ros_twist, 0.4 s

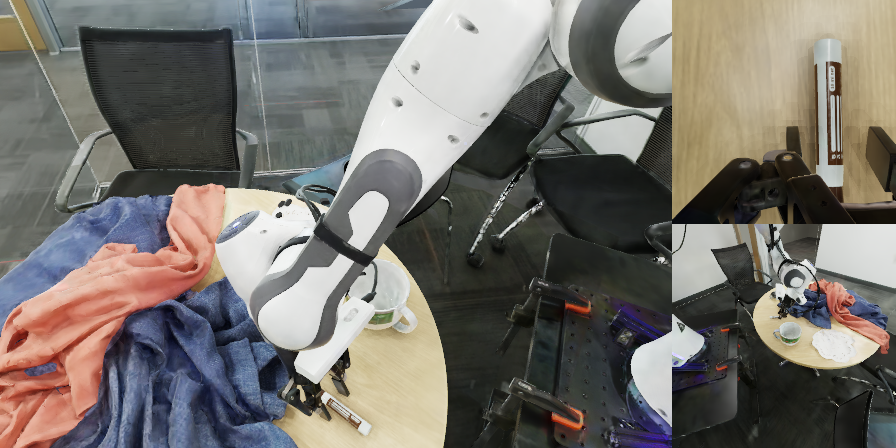R 467 195 23, -46 11 -88, 21 98 1, 45. Camera 349 462 723, 29 -65 -71, -91 -42 1

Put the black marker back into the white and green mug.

twist: {linear: {x: -0.003, y: 0.001, z: -0.011}, angular: {x: 0.00, y: 0.00, z: 0.00}}
gripper: {position: 0.045}
